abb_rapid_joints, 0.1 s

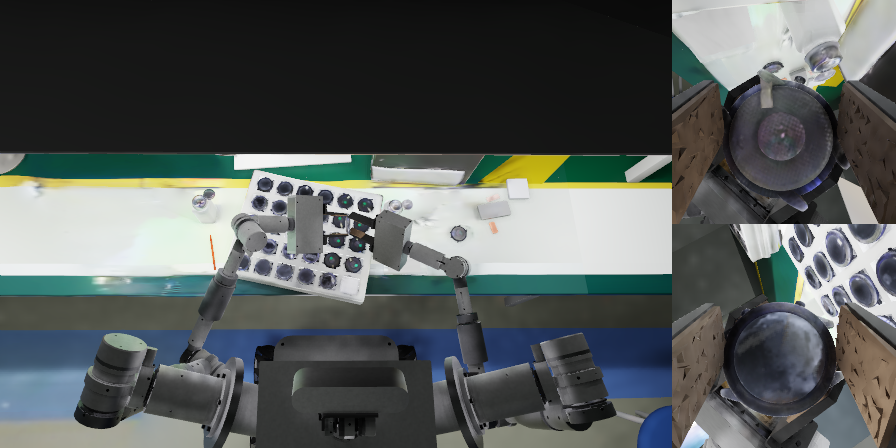R joints 92 -116 -87 -102 59 56 51, 416 -39 197, 49 82 -30, -53 0 -85, 47. L joints 65 124 -80 -102 -33 78 -118, 414 -7 195, 18 -82 -54, 95 0 31, 47. Camera 13 31 1369, 32 -2 -95, 0 -100 2
T_ROB_R: MoveAbsJ [92.2,-116.0,-87.0,-102.4,59.3,56.4,51.4], vmax, fine, tool0;
T_ROB_R: g_MoveTo 47.1;
T_ROB_L: MoveAbsJ [65.0,123.8,-80.4,-101.8,-32.8,77.7,-118.0], vmax, fine, tool0;
T_ROB_L: g_MoveTo 47.3;

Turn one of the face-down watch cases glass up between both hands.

T_ROB_R: MoveAbsJ [92.0,-116.0,-87.1,-102.5,59.3,56.2,51.3], vmax, fine, tool0;
T_ROB_R: g_MoveTo 35.0;
T_ROB_L: MoveAbsJ [65.1,123.8,-80.4,-101.8,-32.8,77.7,-117.9], vmax, fine, tool0;
T_ROB_L: g_MoveTo 64.5;
